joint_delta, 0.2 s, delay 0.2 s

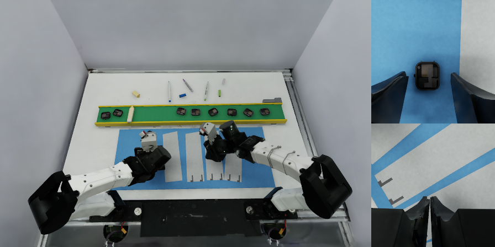R joints 37 78 39 -13 -23 -9, 213 -66 75, 24 66 -71, 84 -50 -19, 0. L joints -53 67 28 -24 -36 -49, 203 173 50, 70 7 -71, 9 -100 -1, 59. Camera -162 26 962, 52 0 -86, -1 -100 -1

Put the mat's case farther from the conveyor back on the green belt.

R480472492537522507500 L501502492506503501501
